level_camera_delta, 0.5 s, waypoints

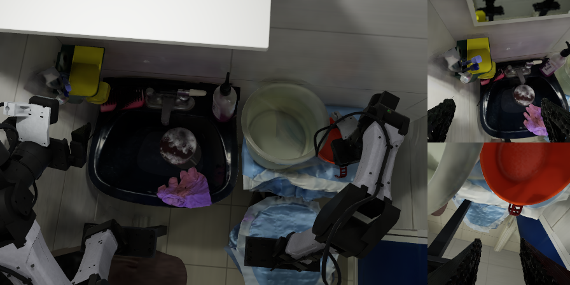R 354 939 154, 2 99 -17, 97 3 25, 43. L -290 647 174, 17 65 74, 98 0 -22, 94. Camera 1139, 0 98 21, 100 0 0

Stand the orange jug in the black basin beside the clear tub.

R535537483479516494501 L500500500
